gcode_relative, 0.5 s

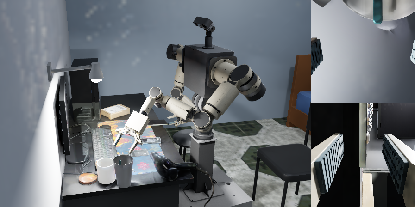R 159 -192 4, 98 22 0, 0 1 100, 37. L 655 435 190, 65 36 -67, -63 75 -21, 76. Camera 948 1674 871, -32 -88 -34, -94 34 0

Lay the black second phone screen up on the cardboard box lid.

T1 G91 G1 X42.1 Y9.5 Z1.1 A0.0 B0.0 C0.0 S37.0
T2 G91 G1 X0.0 Y0.0 Z0.0 A0.0 B0.0 C0.0 S75.1
